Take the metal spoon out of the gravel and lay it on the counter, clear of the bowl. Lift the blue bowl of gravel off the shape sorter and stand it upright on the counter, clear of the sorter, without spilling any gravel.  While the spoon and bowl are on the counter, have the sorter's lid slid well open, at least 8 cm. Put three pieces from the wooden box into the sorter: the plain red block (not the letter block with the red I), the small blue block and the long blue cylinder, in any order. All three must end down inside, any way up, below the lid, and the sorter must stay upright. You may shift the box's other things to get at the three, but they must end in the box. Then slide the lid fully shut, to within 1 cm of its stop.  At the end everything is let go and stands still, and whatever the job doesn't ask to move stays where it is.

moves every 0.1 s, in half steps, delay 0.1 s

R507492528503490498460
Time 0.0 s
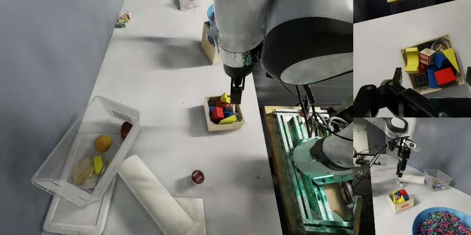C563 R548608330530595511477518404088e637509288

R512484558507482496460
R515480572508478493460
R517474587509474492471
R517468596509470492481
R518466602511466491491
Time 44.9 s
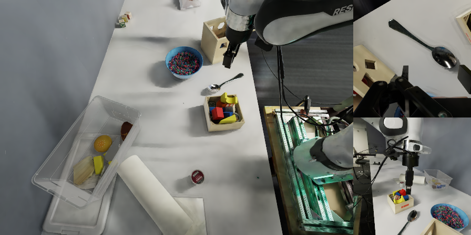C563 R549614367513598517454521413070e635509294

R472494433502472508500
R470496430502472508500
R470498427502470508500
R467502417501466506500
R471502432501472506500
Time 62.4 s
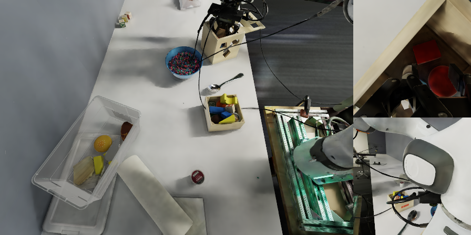C563 R551640425494599487411500547047e596531329

R501396497
R506370494
R512370484500500496500
R515382473500500491500
R512418445504500486500
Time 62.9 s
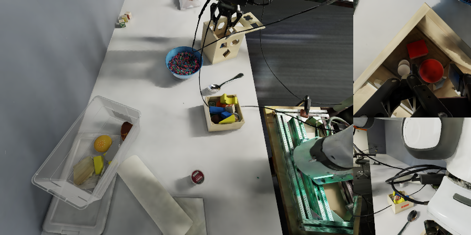C563 R549624426490599488411496545047e600527326

R510448421506498485500
R510472412506498485500
R513484401508496486500
R515486400511496487500
R516484394512496489500
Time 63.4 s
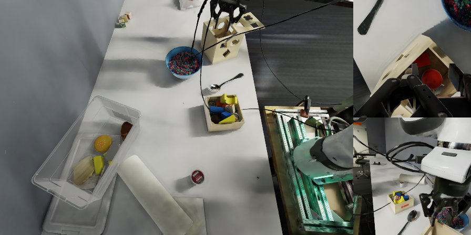C563 R547616414496600491408500540047e605520317

R517484417509500492500
R518486414509498492500
R517488412511498491500
R514490403513496490500
R510490421512498493500
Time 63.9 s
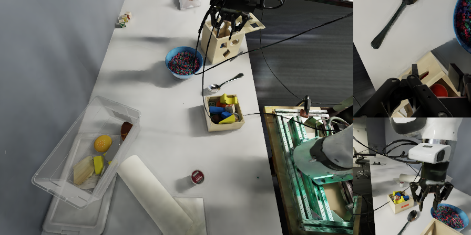C563 R547614399501600496407502536047e614514308

R511490418512498493500
R513490417514498492500
R512492408516496491500
R512492427513498495500
R510490423513498495500
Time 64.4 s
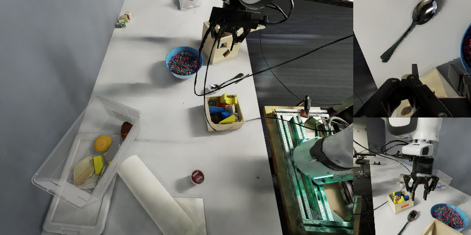C563 R546614385505600501405504531047e622511302

R511490422515498494500
R512492415517496493500
R510492432513498495500
R508492429513498495500
R510492428516498496500
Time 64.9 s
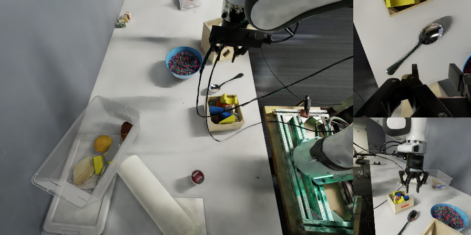C563 R544614368508599506404506526047e631509296

R509494419517496493500
R510492437515498494500
R509496435515498494500
R510500432515498494500
R511504422517496493500
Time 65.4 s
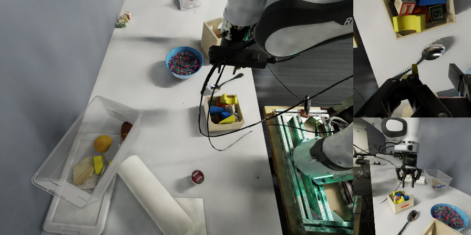C563 R543614354510599512403507522047e636509292

R512502440515498494500
R511506439517498493500
R511510439517498493500
R508516429518496492500
R509510447516498496500
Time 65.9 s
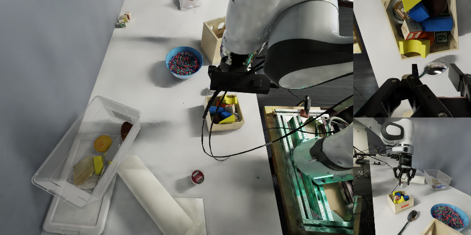C563 R542618339513598518402510517047e639509289

R507514448516498496500
R508514457516498496500
R506516458516498496500
R503514461514498497500
R503508477513500499500
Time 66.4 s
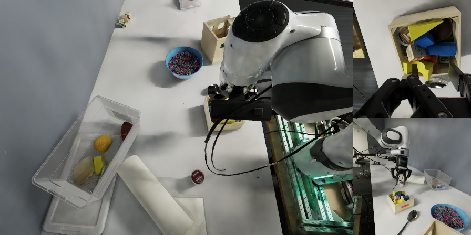C563 R543622327516596523402513513047e639509287

R503512494512502500500
R504514507510502501500
R504518511510502501500
R501518511510502501500
R501518511509502500500
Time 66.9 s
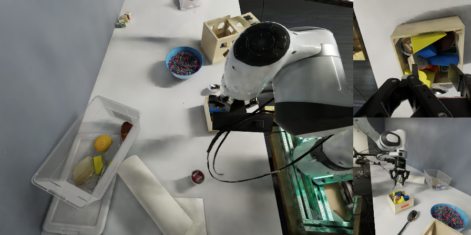C563 R543625323516595525402513512047e639509287

R499518510509504500500
R499518510509504500500
R497516511509504500500
R497510511509502500500
R495504512508502502500
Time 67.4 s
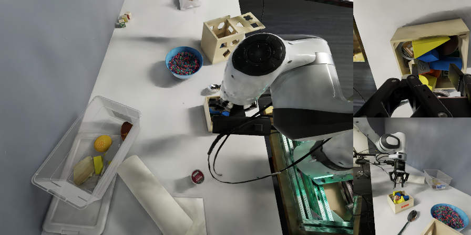C563 R544629323517595526402514512047e638509287

R495500512508504502500
R496498514508504502500
R498498513507504501500
R497498511507502501500
R497498506
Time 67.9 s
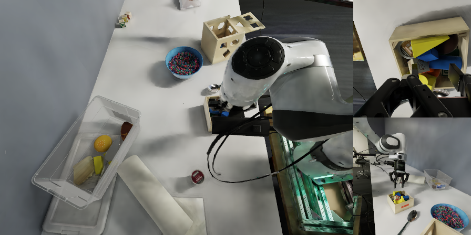C563 R544629323516595528402513513047e637509287

R497500504
hold
hold
hold
hold
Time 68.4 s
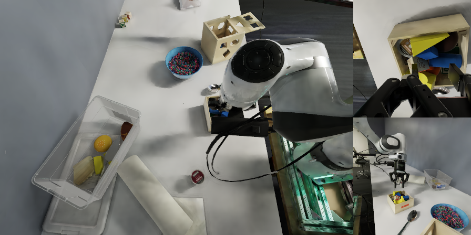C563 R544629324516594529402513513047e636509287

hold
R503516501502500492508
R505530502507498484508
R505530502506498485505
R506534503506500485500
R507530508505502488500
R505520509504502491500
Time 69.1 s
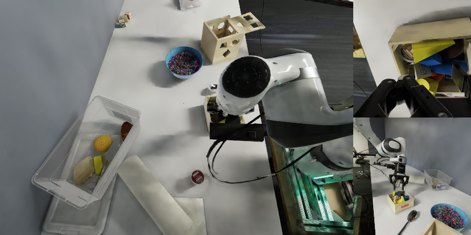C563 R545634324521592532402518512055e632509288

R506518510502502495500
R504514511
R504514511
R502512512
R504516511
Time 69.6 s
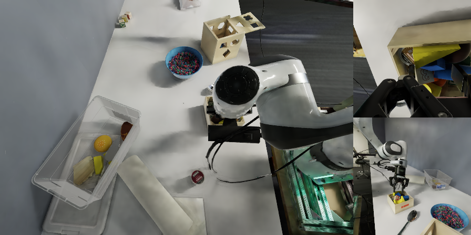C563 R546638325524591533403521513055e628509288

R507518512
R507516512
R508512509
R508506507
R507504505
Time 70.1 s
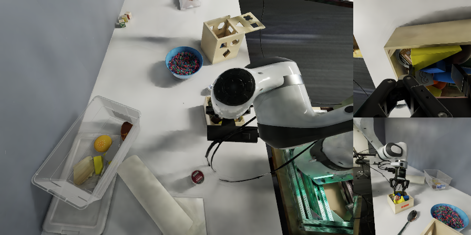C563 R546640326524591533403521513055e626509289

R507502505
R507502505
R505500504
R504498503
hold
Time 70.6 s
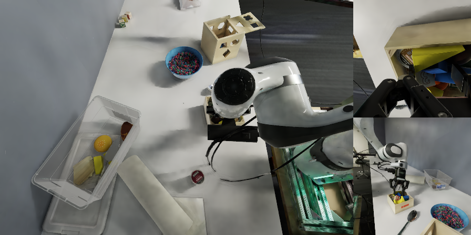C563 R546641326524591533403521513055e626509289

hold
hold
hold
hold
hold
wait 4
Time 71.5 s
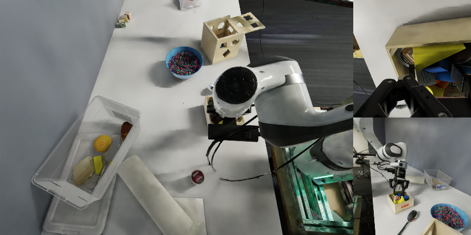C563 R547641327524591533403520514055e626509289

hold
R500502500
R500504500
R500504500
R500504500
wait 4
R497502499500498500460
R498502501500498500460
R500502500500500500460
R499502498499500498460
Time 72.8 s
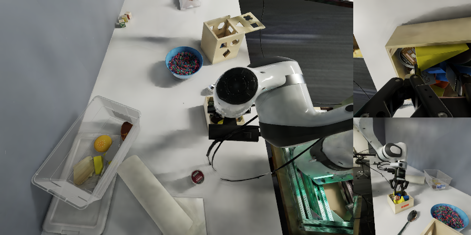C563 R547641327523591533403520513039e626509289

R499502498499500498462
R499502498499500498462
R499502498499500498462
hold
hold
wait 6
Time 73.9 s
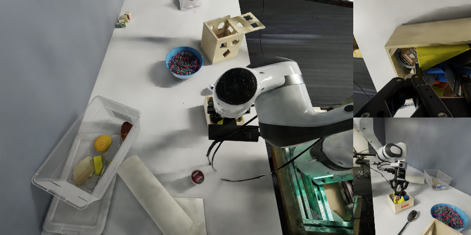C563 R546641327524591533403521513038e626509289

hold
hold
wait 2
R502480503
R501464506
R501448511
